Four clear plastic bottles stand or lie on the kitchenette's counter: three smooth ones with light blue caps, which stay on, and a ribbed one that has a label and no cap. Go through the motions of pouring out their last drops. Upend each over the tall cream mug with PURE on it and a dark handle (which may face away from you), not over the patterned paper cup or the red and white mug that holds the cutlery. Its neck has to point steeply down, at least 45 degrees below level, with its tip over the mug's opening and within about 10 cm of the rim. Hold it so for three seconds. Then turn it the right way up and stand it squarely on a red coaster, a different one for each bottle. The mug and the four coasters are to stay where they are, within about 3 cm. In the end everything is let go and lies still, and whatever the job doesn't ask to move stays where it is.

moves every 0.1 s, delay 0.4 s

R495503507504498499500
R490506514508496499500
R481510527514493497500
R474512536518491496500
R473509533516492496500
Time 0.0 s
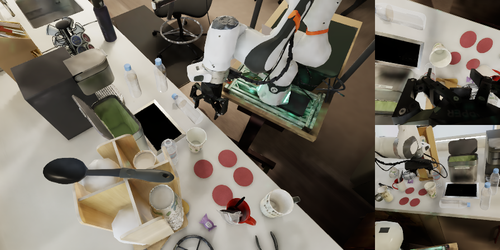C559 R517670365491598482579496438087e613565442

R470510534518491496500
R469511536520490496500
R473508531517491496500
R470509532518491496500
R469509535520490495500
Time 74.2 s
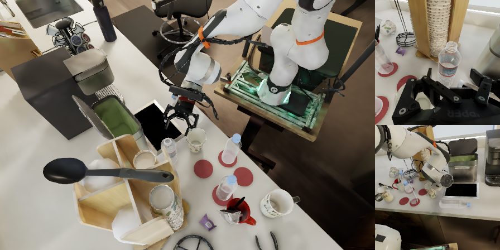C559 R485693353465546419408501540088e582575417

R482524480
R485519485
R488514489
R490511491
R492510493
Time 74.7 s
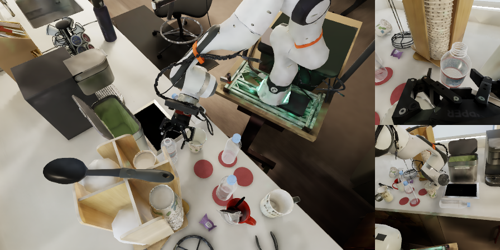C559 R480701343465547419409502541088e577580411

R493510493
R494510493502500501460
R494510493502500501460
R495509494502500501460
R496507496501500501460
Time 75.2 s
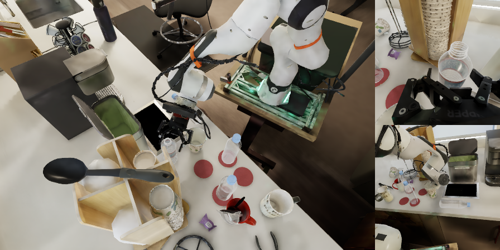C559 R479702341465547419409502541088e575582409

R498505498501499501460
R499502500500499501460
R500501502500500501460
R501501502500500501460
R502501503
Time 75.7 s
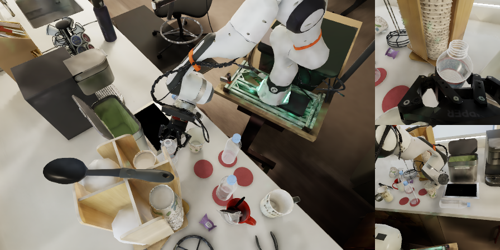C559 R477704339464548420409501541060e573583407

R502501502
R502501502
R502501502
R503495502
R503489502
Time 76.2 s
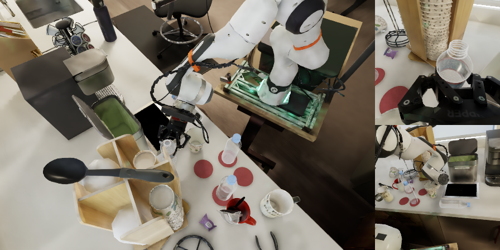C559 R477704339464548420409500541060e573583407

R504476502501499499490
R505464501
R506455500
R507451499501499498490
R509461499
R510472499
R511483499499499497490
R510489499499499497490
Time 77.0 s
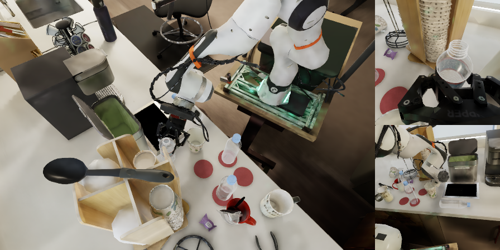C559 R476697340464549421408497540060e576581409

R507491499
R504492499
R502494499
R500497500
hold
